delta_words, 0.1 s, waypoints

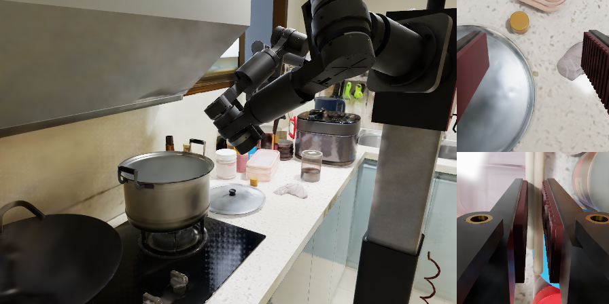R 124 368 1477, -2 98 -17, -97 2 26, 8. L 137 304 1166, -3 90 43, 100 0 7, 56. Camera 529, 0 31 95, 100 0 0

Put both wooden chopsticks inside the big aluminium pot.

R left 11 up 14 near 103 ccw 9 tipleft 1 close 8 L right 0 tipaway 0 open 2
